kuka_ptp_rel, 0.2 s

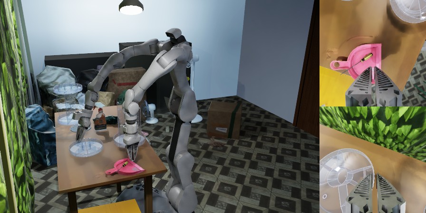R joints 10 -17 -134 -50 124 -25 -6, 545 -140 24, 39 14 -91, 34 -94 0, 17. L joints -36 49 150 -103 -56 36 -22, 295 321 62, 0 0 -100, -97 -26 0, 9. Base. Camera 770 1783 957, -39 -86 -34, -91 41 0

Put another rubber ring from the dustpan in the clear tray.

R: GRIP(17.6)
L: PTP_REL {A1 -1.21, A2 -0.18, A3 -0.22, A4 -0.83, A5 -0.61, A6 1.50, A7 -0.45}
L: GRIP(4.1)
